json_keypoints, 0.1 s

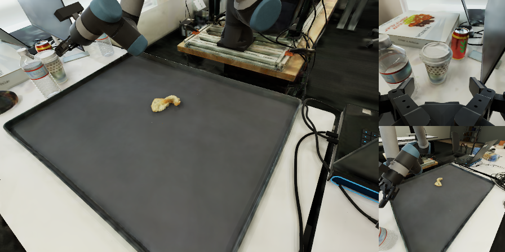R 564 -428 154, 23 -84 -50, -97 -25 -2, 85. Camera 874 370 454, -53 -43 -73, -57 82 -7
{"arm": {"points": [536.7, -327.9, 214.3, 615.0, -415.0, 155.5, 513.4, -441.4, 153.3]}}

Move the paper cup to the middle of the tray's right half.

{"arm": {"points": [550.3, -378.2, 135.7, 636.0, -462.5, 83.8, 537.2, -497.8, 84.0]}}
